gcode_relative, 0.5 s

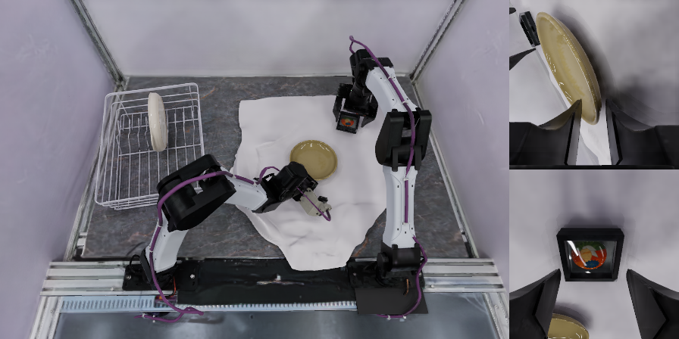R 505 -281 42, 22 -9 -97, -30 -95 2, 82. L 313 -95 25, 54 -60 -60, -42 42 -80, 26. Camera -160 47 890, 49 0 -87, -1 -100 -1

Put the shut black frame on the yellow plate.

T1 G91 G1 X0.0 Y0.3 Z-17.9 A-0.4 B-0.1 C-0.1 S82.0
T2 G91 G1 X-23.9 Y42.1 Z32.5 A0.3 B-0.1 C0.4 S33.7
